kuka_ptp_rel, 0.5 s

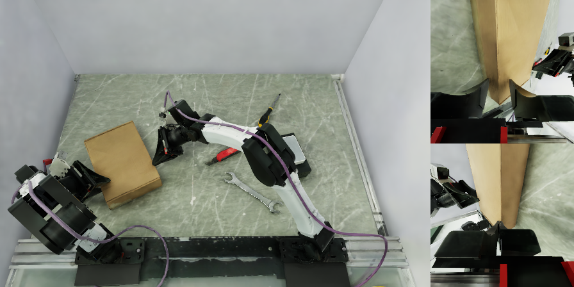R joints 47 136 104 -18 -40 42, 283 189 75, -13 81 -58, 29 -53 -80, 0. L joints 50 78 32 -36 47 10, 204 362 58, 64 -39 -66, 34 -63 70, 51. Camera -189 2 958, 52 -1 -85, -1 -100 1

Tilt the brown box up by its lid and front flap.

R: PTP_REL {A1 -0.07, A2 0.00, A3 0.08, A4 -0.10, A5 -0.05, A6 -0.10}
L: PTP_REL {A1 0.03, A2 0.08, A3 -0.10, A4 0.16, A5 0.01, A6 0.09}
L: GRIP(50.3)
